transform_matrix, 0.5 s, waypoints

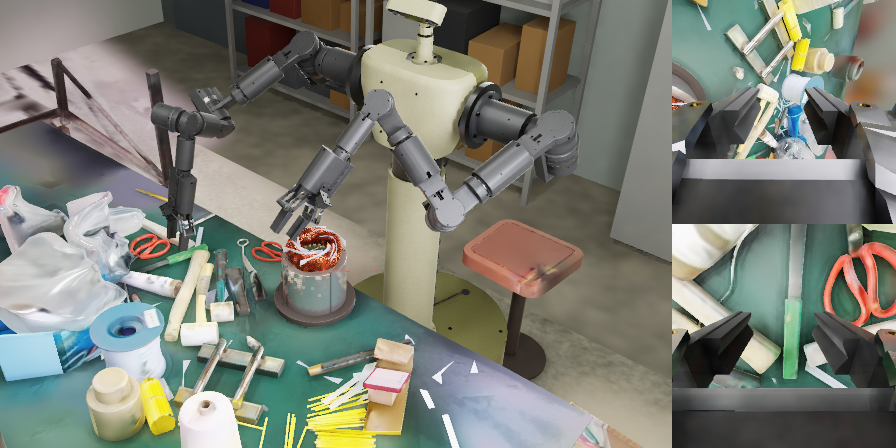R 550 -379 70, 21 -4 -98, -21 -98 -1, 56. L 563 61 319, 63 -22 -74, 74 -10 66, 42. Camera 1495 1055 1265, -61 -55 -56, -67 74 0
right matrix: 0.955 -0.208 0.210 0.550 -0.204 -0.978 -0.039 -0.379 0.214 -0.006 -0.977 0.070; gripper: 0.056
left matrix: 0.223 0.742 0.632 0.563 0.970 -0.105 -0.219 0.061 -0.097 0.662 -0.743 0.319; gripper: 0.042

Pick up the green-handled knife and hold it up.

right matrix: 0.950 -0.229 0.212 0.548 -0.224 -0.973 -0.047 -0.391 0.217 -0.003 -0.976 0.055; gripper: 0.044
left matrix: 0.223 0.742 0.632 0.563 0.970 -0.105 -0.219 0.061 -0.096 0.662 -0.743 0.319; gripper: 0.043
